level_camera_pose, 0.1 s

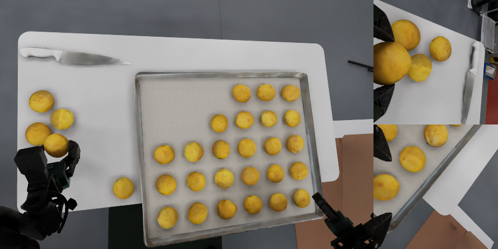R 659 733 -168, 35 87 36, 72 0 -69, 83. L -212 783 27, -14 76 63, 98 0 21, 67. Camera 857, 22 97 12, 97 -23 0
R665683208535587536572500431083 L447696257486576563598500521067

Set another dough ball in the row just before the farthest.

R665683208534587536572500431083 L455695258489576564599500516065
